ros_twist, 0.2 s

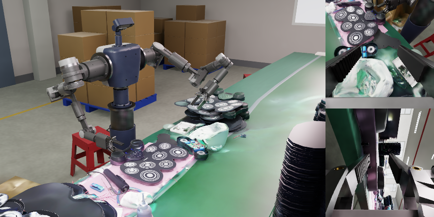R 228 -269 36, 100 -2 -1, 1 0 100, 41. L 479 137 222, -38 -59 -71, -84 54 0, 73. Camera 1333 -1481 873, -53 78 -34, 83 56 0

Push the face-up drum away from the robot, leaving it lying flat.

right_twist: {linear: {x: 0.009, y: -0.004, z: 0.004}, angular: {x: 0.00, y: 0.00, z: 0.00}}
right_gripper: {position: 0.042}
left_twist: {linear: {x: 0.000, y: 0.000, z: 0.000}, angular: {x: 0.00, y: 0.00, z: 0.00}}
left_gripper: {position: 0.075}
